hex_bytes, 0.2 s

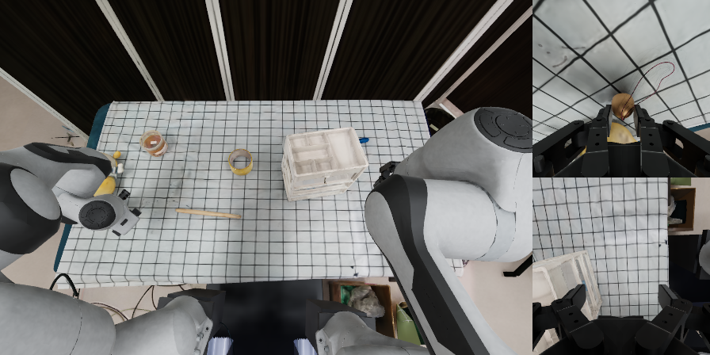R 269 555 150, 1 100 0, -7 0 -100, 85. L -531 839 224, -43 85 30, -60 -2 -80, 26. Camera 874, 0 93 36, 100 0 0

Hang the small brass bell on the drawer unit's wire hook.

8008008008008008000007EE75D74B8267DB8C2FF4
